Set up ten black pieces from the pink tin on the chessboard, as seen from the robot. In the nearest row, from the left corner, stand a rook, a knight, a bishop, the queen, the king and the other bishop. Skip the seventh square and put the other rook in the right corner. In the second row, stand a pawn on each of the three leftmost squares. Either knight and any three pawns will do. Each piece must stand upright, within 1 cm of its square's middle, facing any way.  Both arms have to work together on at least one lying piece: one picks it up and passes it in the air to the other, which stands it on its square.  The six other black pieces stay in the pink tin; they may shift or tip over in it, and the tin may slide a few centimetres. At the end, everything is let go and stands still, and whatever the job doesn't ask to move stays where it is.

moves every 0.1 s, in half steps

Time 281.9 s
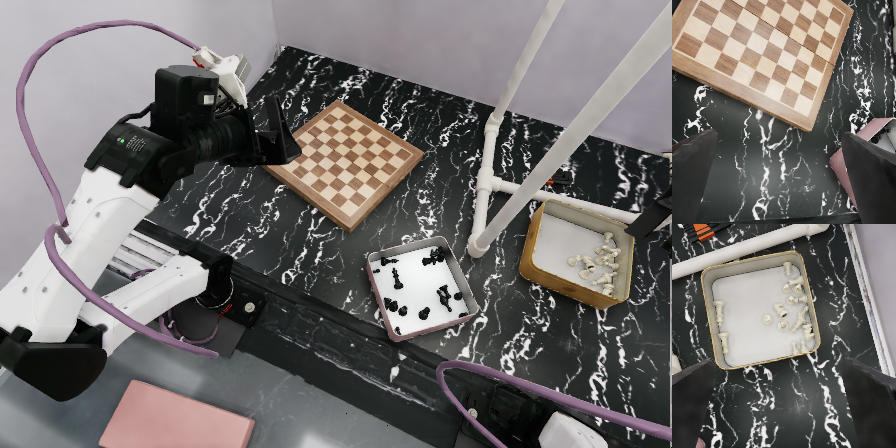C560 R621613310551557565580497440092 L474623358548554570587462470092

L511504490498500501500
L523508483495500504500
L542518467492498506500
L550524459487492510500
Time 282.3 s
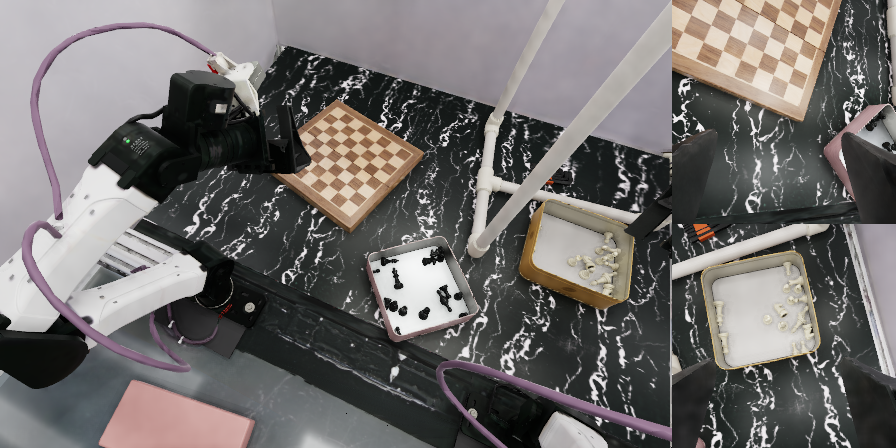C560 R621613310551557565580497440092 L480625353551556565586463465092

L532520474491484509500
L528518480491478509460
L529512482493472508460
L539508475494476507460
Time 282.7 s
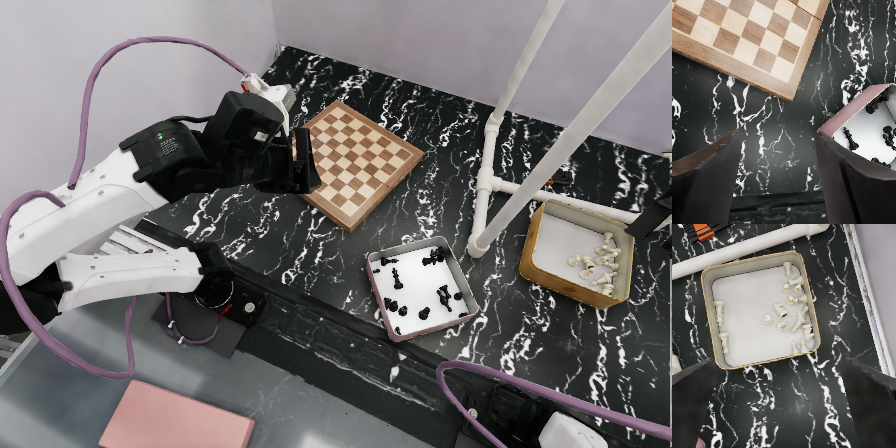C560 R621613310551557565580497440092 L488631345547565560588467467052

L551504468493478508479
L549500473494474505485
L553498471495474504495
L535492481498478501500
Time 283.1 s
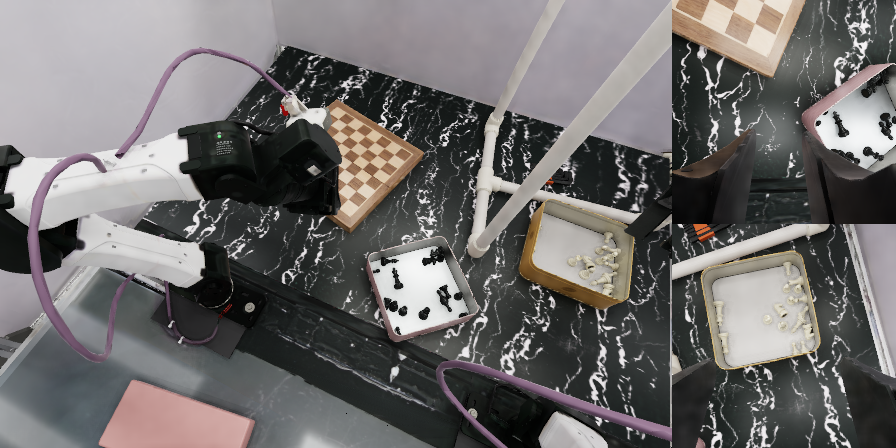C560 R621613310551557565580497440092 L499636337540573556592472471034

L535496481498478501500
L538494478496480502500
L554496469495482504500
L543496474497486503500
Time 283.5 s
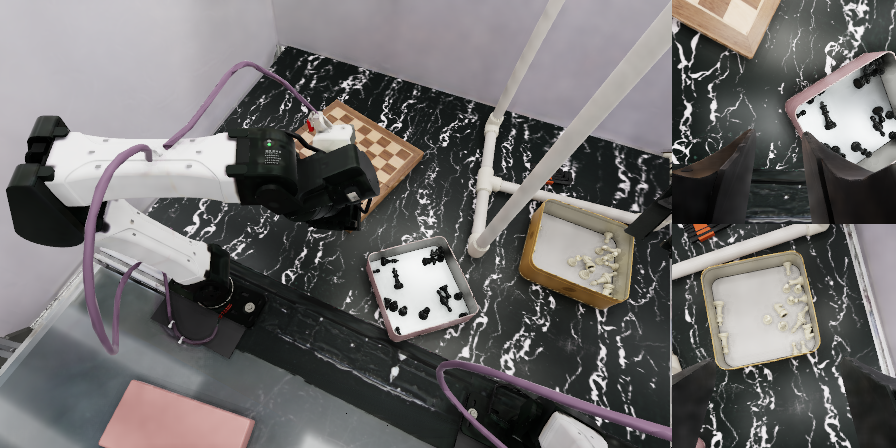C560 R621613310551557565580497440092 L505638332535577554594474476034

L541500474497484503500
L543498474496484502500
L557500465495486504500
L543500474497490503500
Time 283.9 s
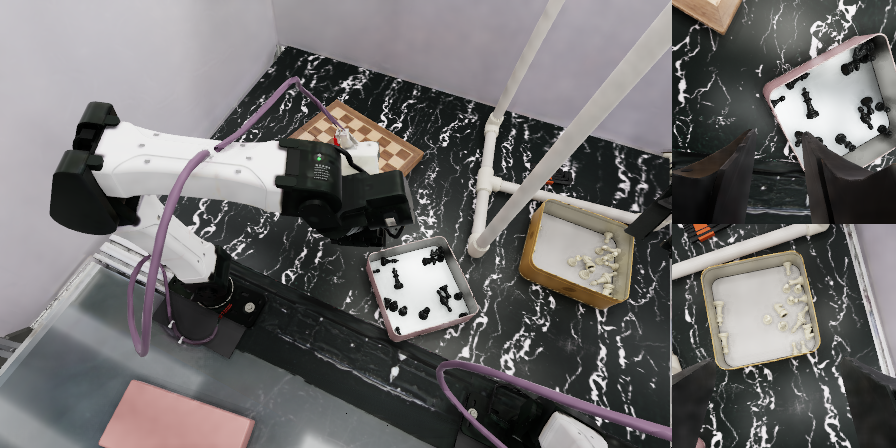C560 R621613310551557565580497440092 L515642324529581551596477481034

L540502473496490506500
L543500469494490507500
L559504457491490509500
L545506464493492508500
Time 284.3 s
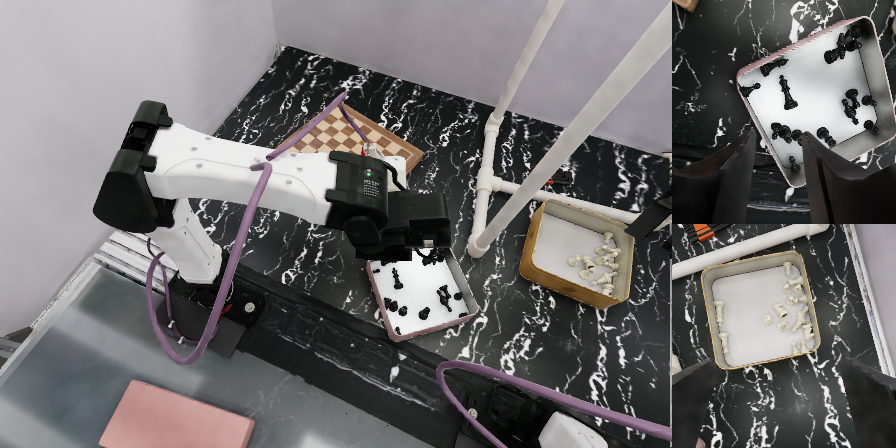C560 R621613310551557565580497440092 L523643319526583549597480484034

L538510463491492509500
L539506460489492510500
L556506450486494509500
L541508459489494510500
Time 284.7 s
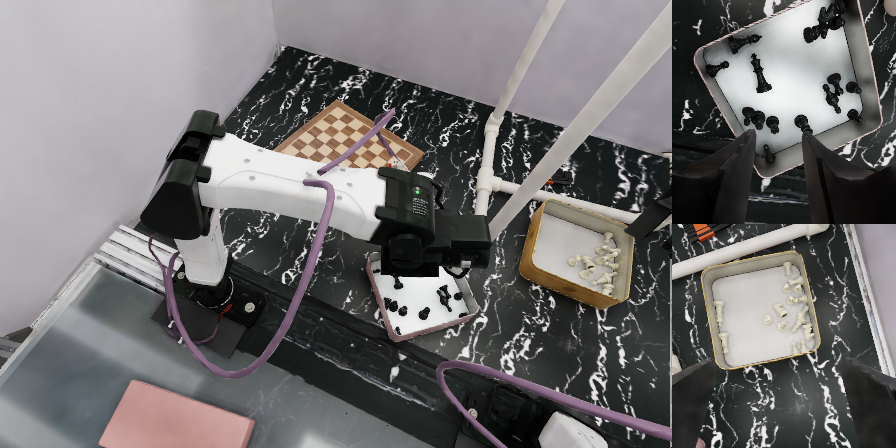C560 R621613310551557565580497440092 L533647312521587544598483488034

L533514458490494511500
L535512457489494514500
L546508452488494512500
L536510459490496511500
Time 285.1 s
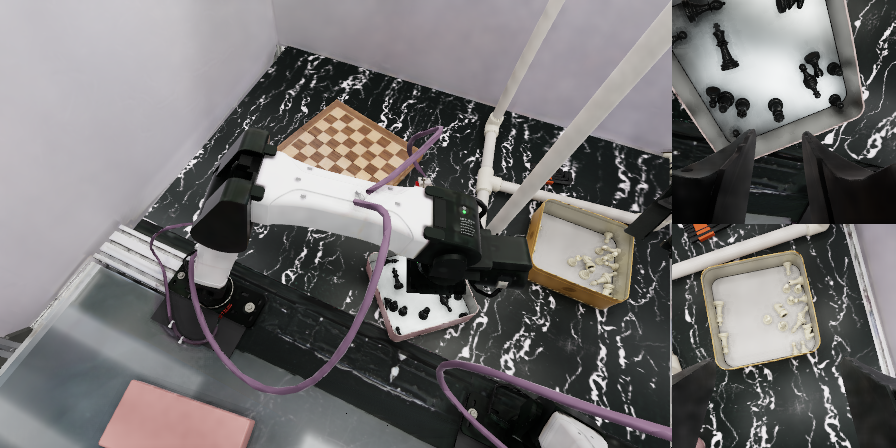C560 R621613310551557565580497440092 L542651305517590539598486490034

L510522473494496516500
L493526485498496519500
L492526493499496518500
L493524494500498515500
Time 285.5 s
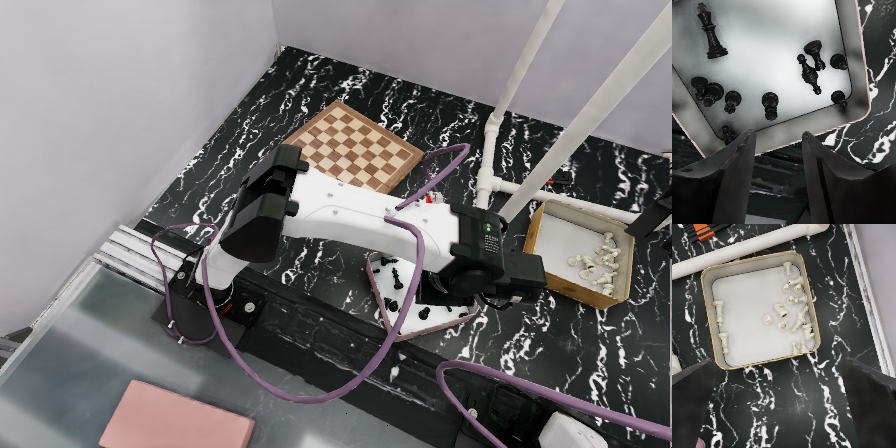C560 R621613310551557565580497440092 L544656302510592537599492492034

L491518495501498513500
L493510494501500511500
L496506495502500510500
L496506495502500510500
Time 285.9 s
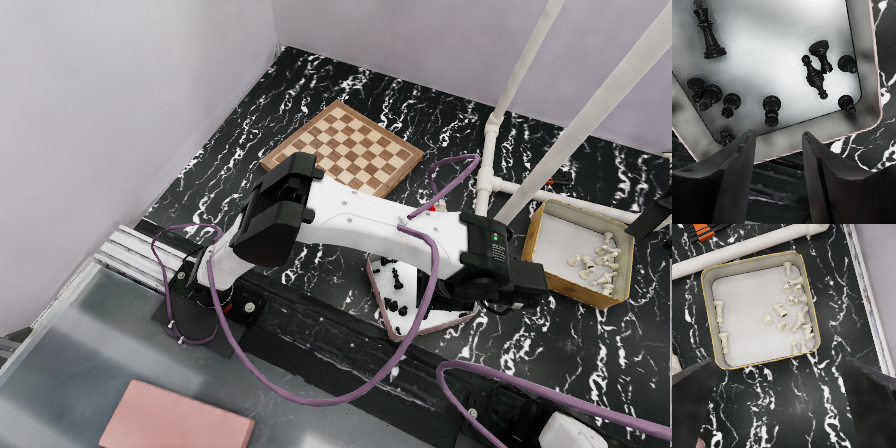C560 R621613310551557565580497440092 L545660302507593537600496492034

L494508496502500510500
L492508497502498510500
L490502498502498508500
L490494498501498506500
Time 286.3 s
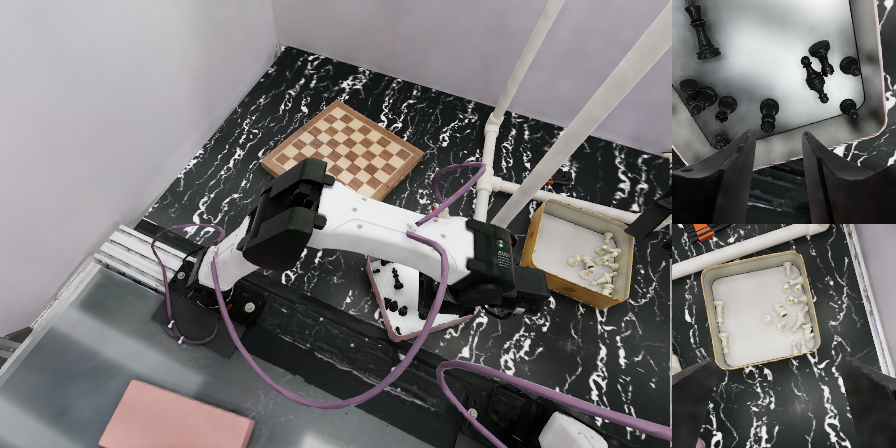C560 R621613310551557565580497440092 L545663301505593537600498492034

L488490499
L488488499
L491488500
L491488500
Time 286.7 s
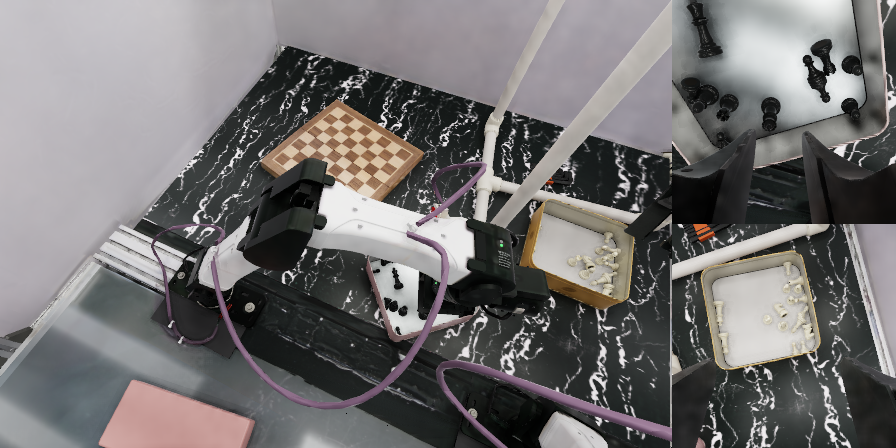C560 R621613310551557565580497440092 L545662301504593537600498493034

L491490500
L492496502
L494500501
hold
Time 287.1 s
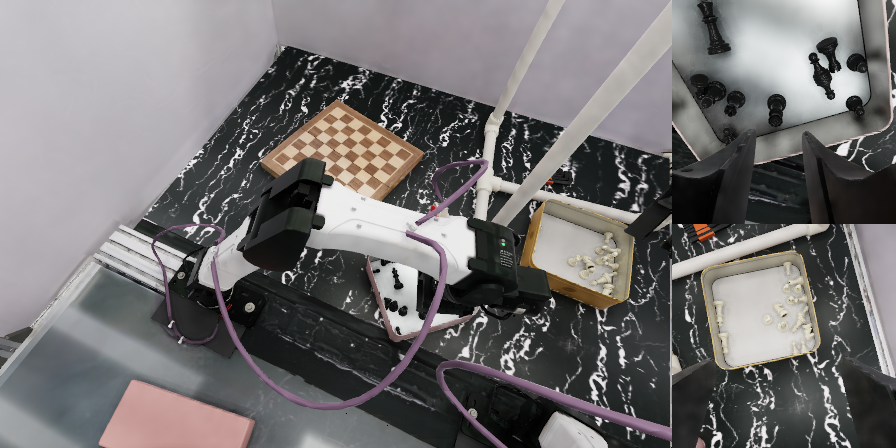C560 R621613310551557565580497440092 L544661301502593537600500493034

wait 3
L500508500
L499514498
L497528499
L493538499501502502500
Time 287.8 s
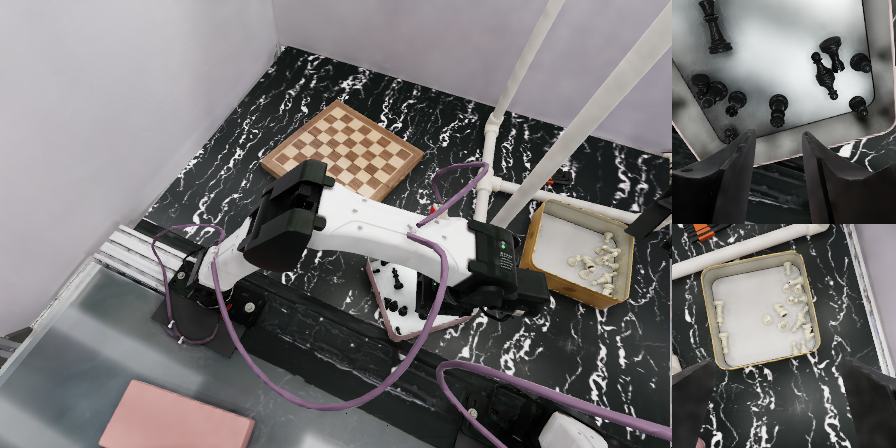C560 R621613310551557565580497440092 L543663300501593537600502493034

L496542500
L500536500
L504532500
L503532501
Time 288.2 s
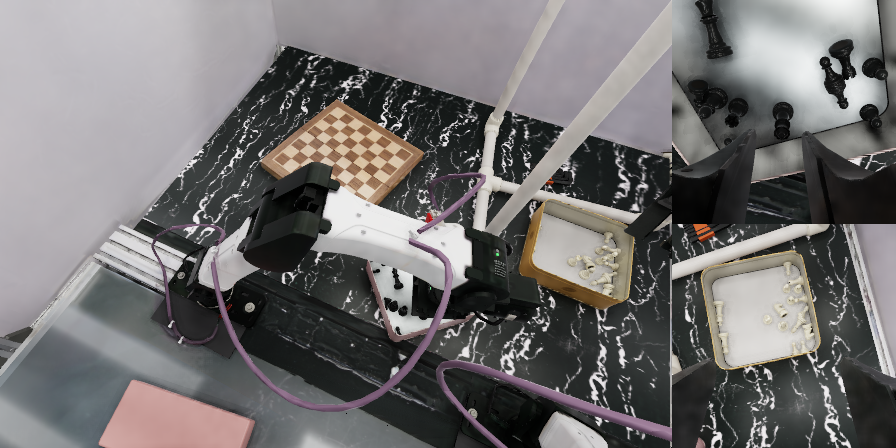C560 R621613310551557565580497440092 L543666300501593537600502493034

L503530501
L500532500
L500532500
L498526501
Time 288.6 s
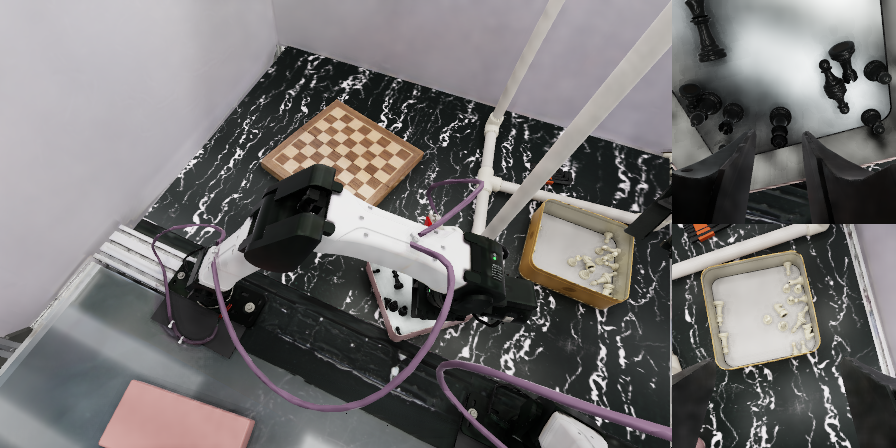C560 R621613310551557565580497440092 L543669300501593537600501493034

L498520501
L498514501
L498514501
L496512502
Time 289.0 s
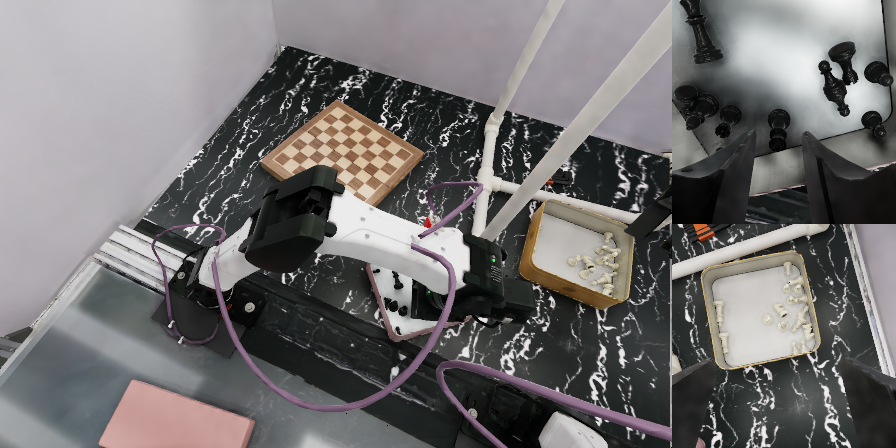C560 R621613310551557565580497440092 L543670300502593537600501493034

L496510502
L498506501
hold
hold
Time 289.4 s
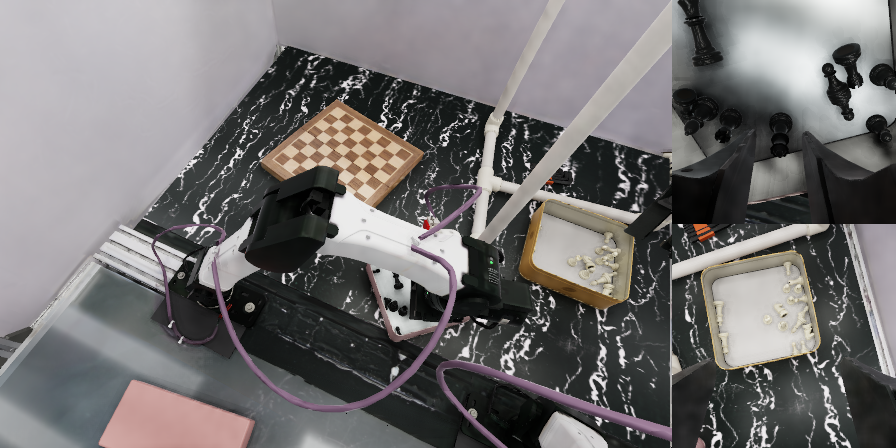C560 R621613310551557565580497440092 L543671300502593537600501493034

hold
hold
hold
L498498501502500499474
L498498501502500499474
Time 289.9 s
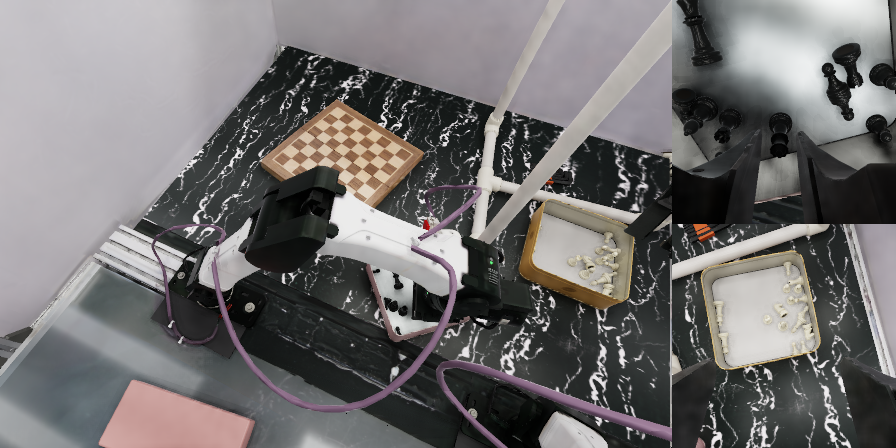C560 R621613310551557565580497440092 L543672300501593537600501493019

L499498503502500499482
L501496502
L501496502
L501496502
L501484502500500500504
L501470502
L501436502499500494500
L503404503499500489500
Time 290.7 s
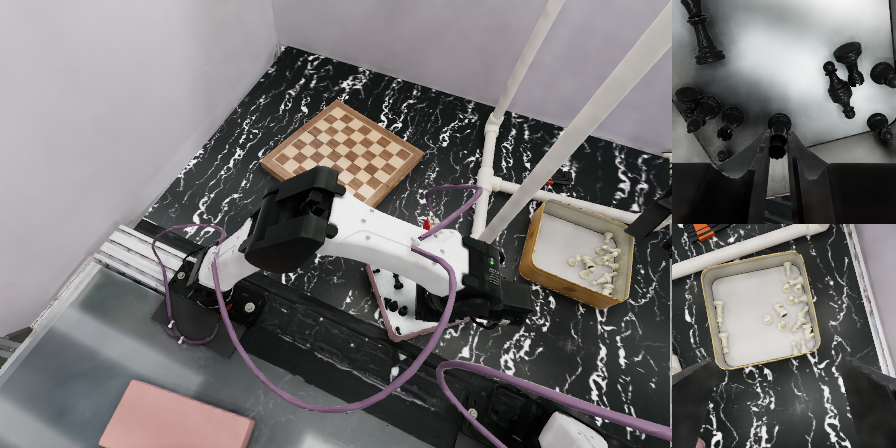C560 R621613310551557565580497440092 L543670300501593538600502492012

L497376512498502481500
L489352525496502478500
L469376547498506481500
L456412567501508488500
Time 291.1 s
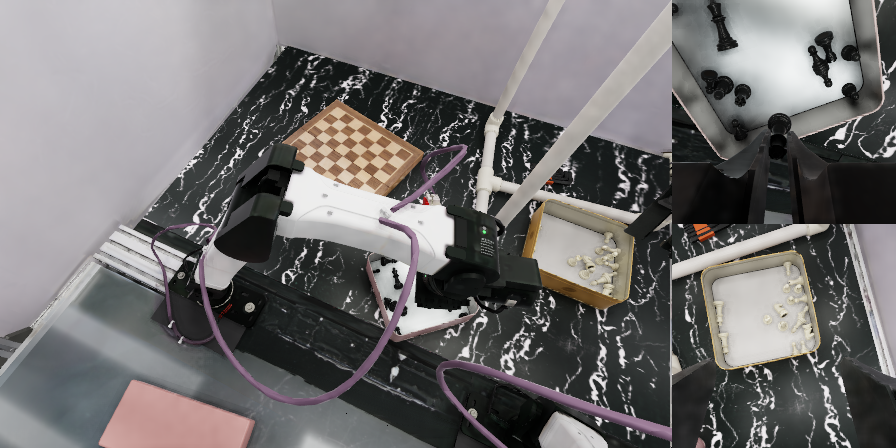C560 R621613310551557565580497440092 L541653302511593536599492490012

L445454585503508497500
L460482567503506501500
L469488563502508499500
L473486561502512495500
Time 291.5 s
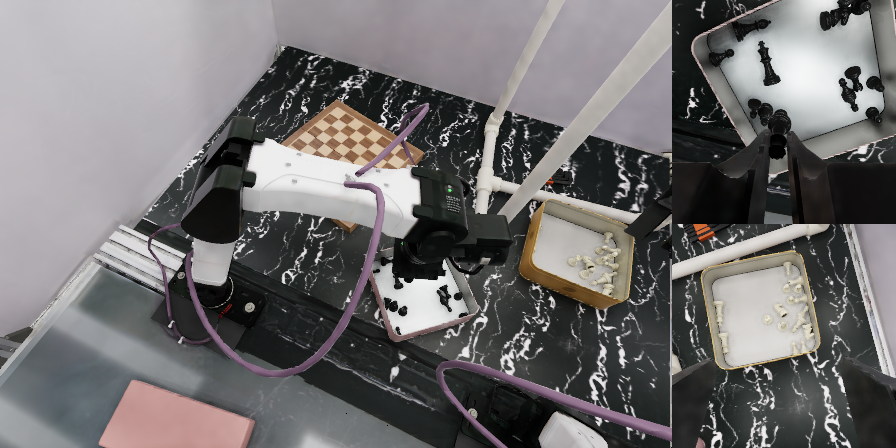C560 R621613310551557565580497440092 L532651312509593537599496487012

L459484574502512495500
L472478564501508493500
L477474564500510491500
L476482562501512493500
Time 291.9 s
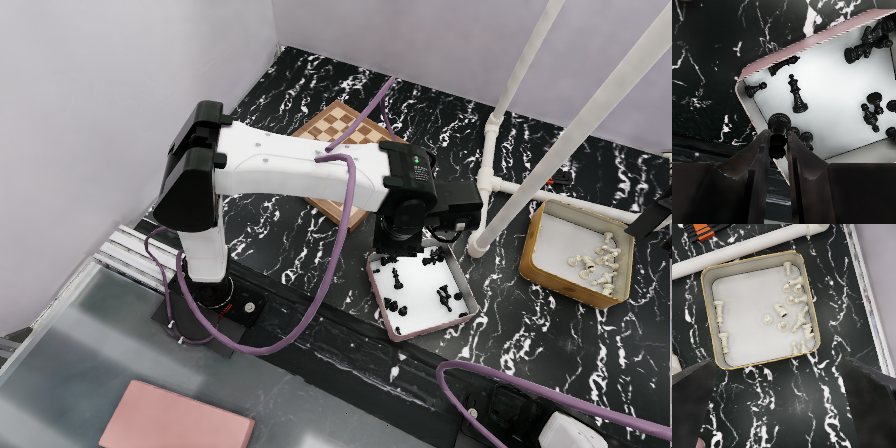C560 R621613310551557565580497440092 L525650322509592538599496484012

L461490573500514496500
L472488559499510494500
L476482557498512492500
L475484556498516492500
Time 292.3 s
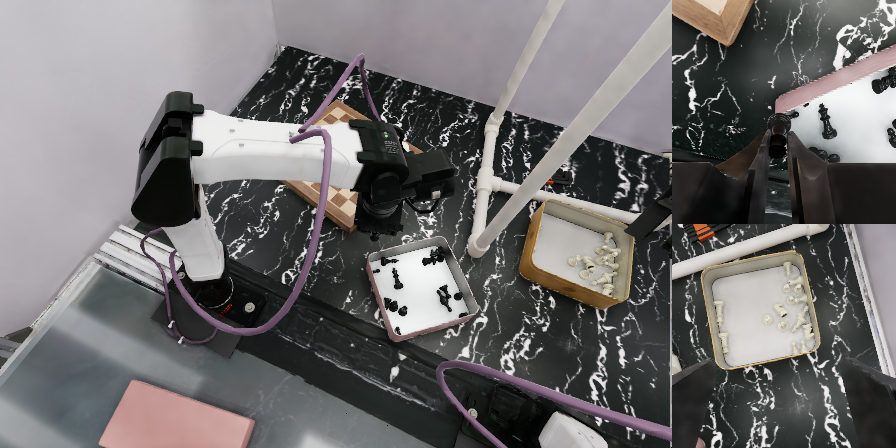C560 R621613310551557565580497440092 L518650333509592539598499481012

L465490567498516492500
L474488554498512492500
L479486554498514492500
L480486556498516492500
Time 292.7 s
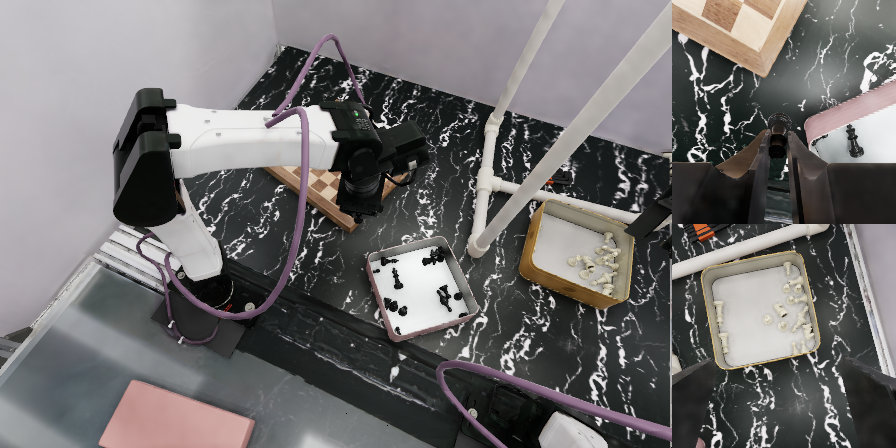C560 R621613310551557565580497440092 L511650342509591539597500477012

L469490567498516492500
L474490558498512492500
L480486556499516489500
L480486558499518489500
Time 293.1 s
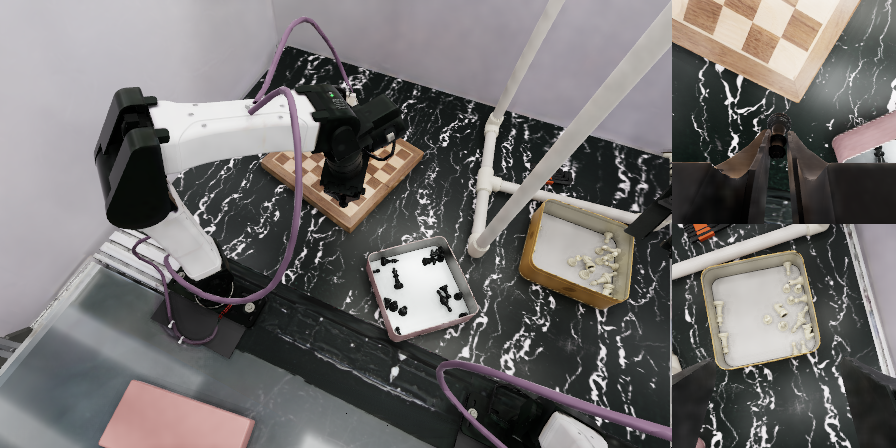C560 R621613310551557565580497440092 L504650352509592539597501474012

L470488569500518491500
L479488558500514491500
L480486558502518490500
L481486559501520488500
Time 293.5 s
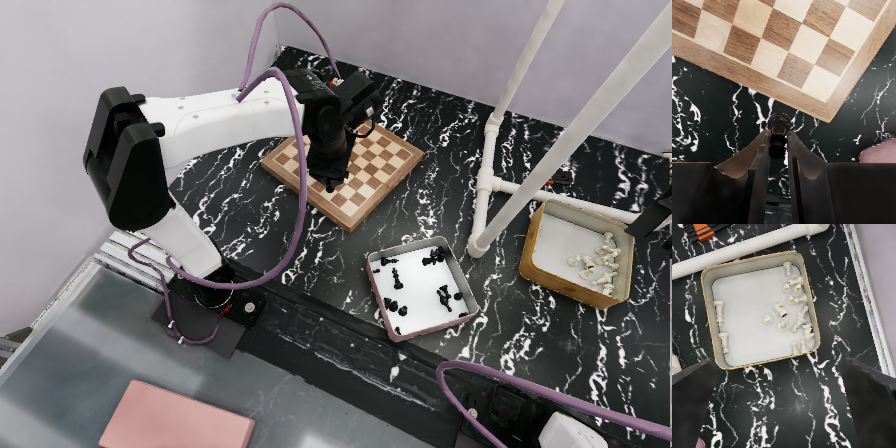C560 R621613310551557565580497440092 L498650360509592538596503471012

L470486573503518488500
L479486560503514488500
L483494559506518489500
L484500560506520489500
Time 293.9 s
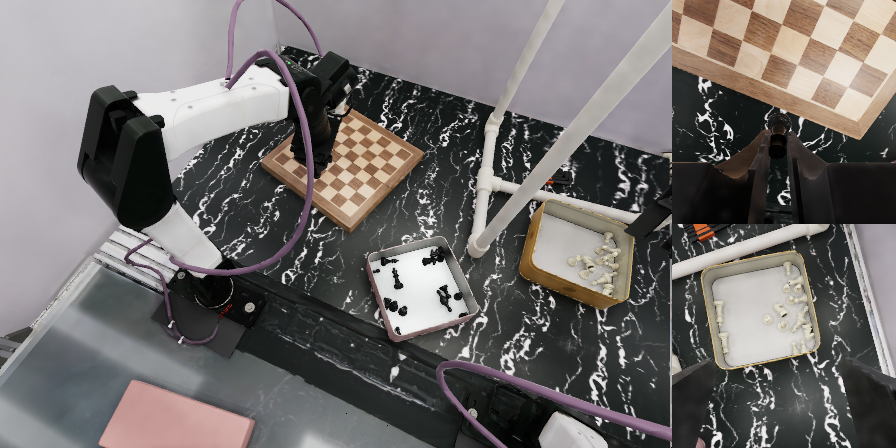C560 R621613310551557565580497440092 L490650369510592537594503467012

L477506570506518489500
L483504563506514489500
L501520546504514489500
L517534527501514488500
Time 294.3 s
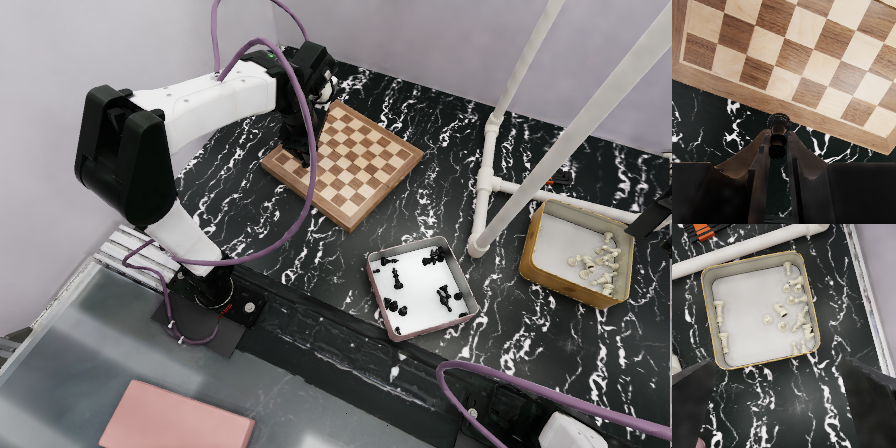C560 R621613310551557565580497440092 L484652376512592538593503463012

L520544519501510488500
L516538521501506488500
L518526525505504487500
L521518526505504487500
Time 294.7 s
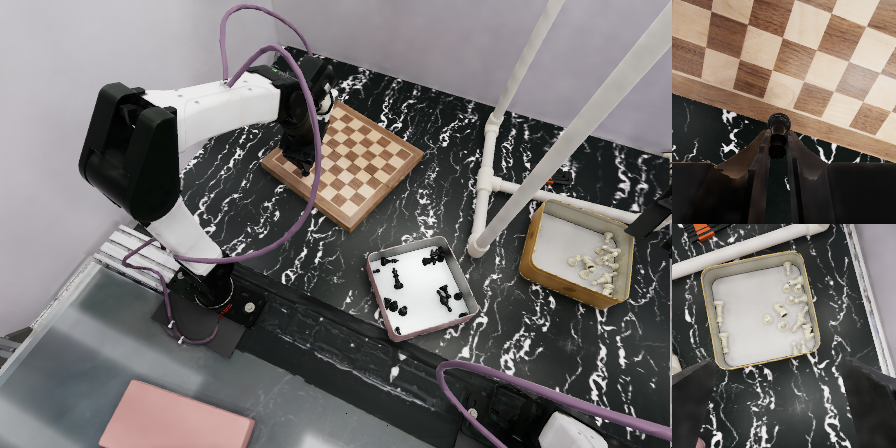C560 R621613310551557565580497440092 L484658376512592537592503461012

L520516524505502487500
L519518522503502488500
L517518523503502488500
L516518521503502488500
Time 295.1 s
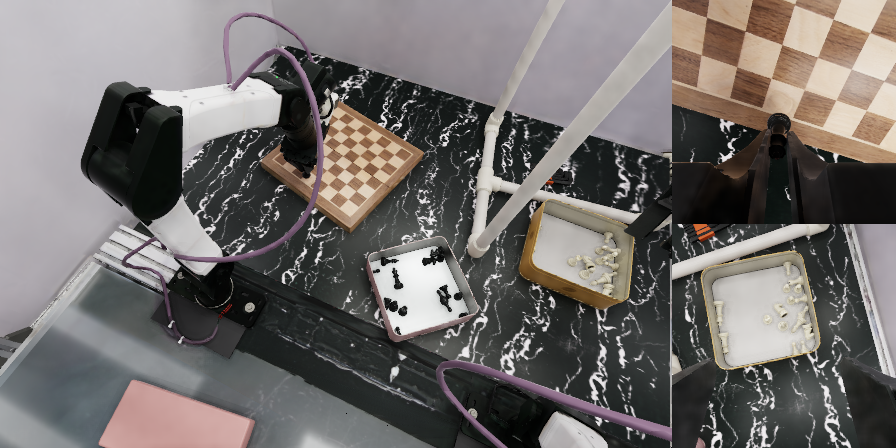C560 R621613310551557565580497440092 L484661377513592537592503460012

L516512521503502488500
L517506518503502488500
L517500518503502488500
L517500517501502488500
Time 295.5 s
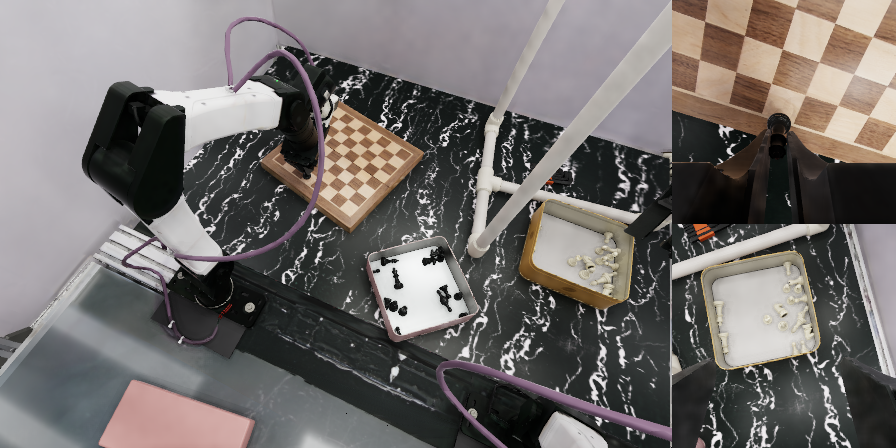C560 R621613310551557565580497440092 L484662378513592538592503460012

L516500515501502488500
L516500515501502488500
L513498514500502491500
L511498510501502493500
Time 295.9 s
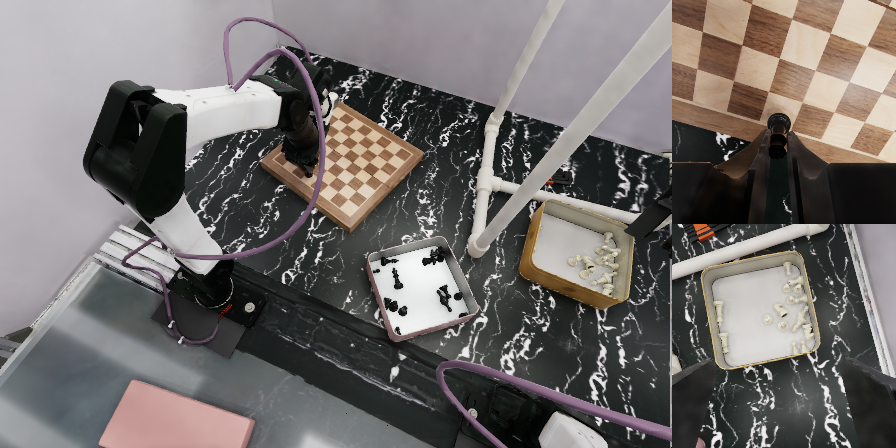C560 R621613310551557565580497440092 L485663379516591538592500460012

L507498506
L504496505
L502494504
L501496502
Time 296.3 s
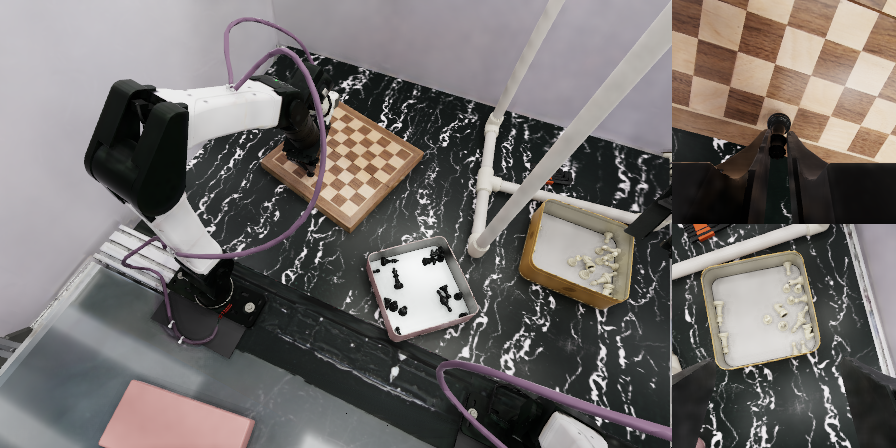C560 R621613310551557565580497440092 L486663380518591538591499459012

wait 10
R479512498496492502500 L500502500498500501500
R461524496494486505500 L500506500497500503500
R438538494490476507500 L498512501495498504500
R419544491486468509500 L497518499494498505500
R414546491486464509500 L495522498492498506500
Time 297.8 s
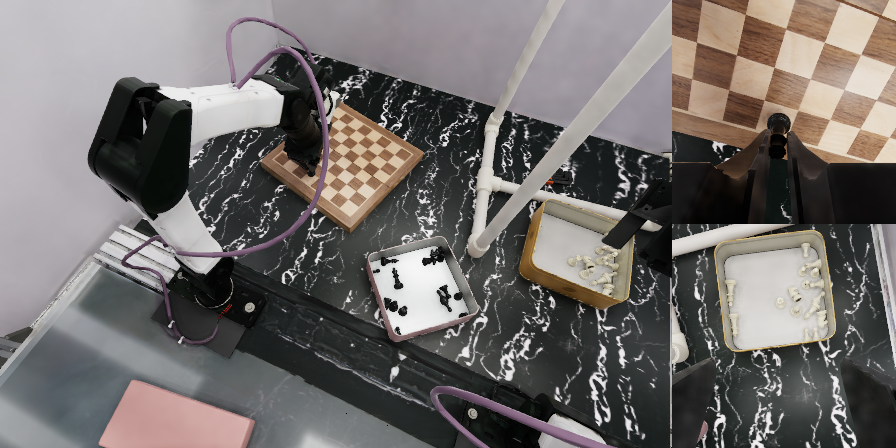C560 R613618309543561567585497448092 L486664380518591537591499459012

R410544491486462509500 L494520496494498505500
R409544489486460509500 L495514498494498505500
R416538490487462506500 L495510498495498504500
R414532489489460505500 L495510498495498504514
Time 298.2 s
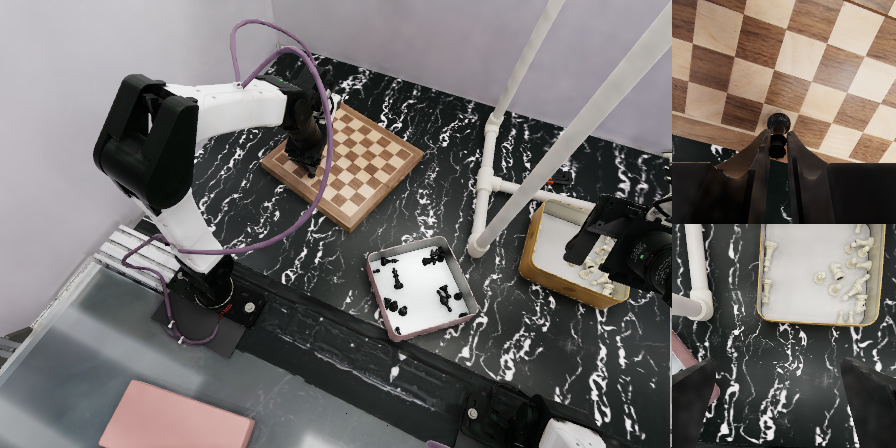C560 R600623308527566570594498465092 L487665380517592536591499459013

R412530490488458503500 L494508496495498504511
R423524491490462502500 L494508496497498503508
R419520491492460502500 L494506496
R417518492494458501500 L494508496
